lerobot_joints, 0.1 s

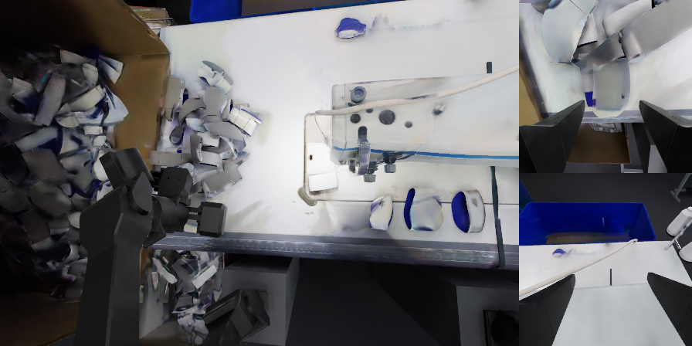R joints 0 72 82 -49 -1 1, 357 -230 311, 78 1 -63, 0 -100 -2, 86. L joints 32 81 48 -54 -4 38, 184 365 47, -1 9 -100, -9 -99 -9, 65. Camera 188 111 588, 16 19 -97, 3 -98 -18
{"right_j1.pos": -0.2, "right_j2.pos": 72.2, "right_j3.pos": 81.9, "right_j4.pos": -48.6, "right_j5.pos": -0.6, "right_j6.pos": 0.6, "right_grip.pos": 100, "left_j1.pos": 32.4, "left_j2.pos": 81.1, "left_j3.pos": 47.9, "left_j4.pos": -54.3, "left_j5.pos": -4.5, "left_j6.pos": 37.9, "left_grip.pos": 75}

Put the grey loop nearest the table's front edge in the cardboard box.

{"right_j1.pos": -0.2, "right_j2.pos": 72.2, "right_j3.pos": 81.9, "right_j4.pos": -48.6, "right_j5.pos": -0.6, "right_j6.pos": 0.6, "right_grip.pos": 100, "left_j1.pos": 33.0, "left_j2.pos": 83.3, "left_j3.pos": 44.8, "left_j4.pos": -49.0, "left_j5.pos": -4.4, "left_j6.pos": 38.9, "left_grip.pos": 76}
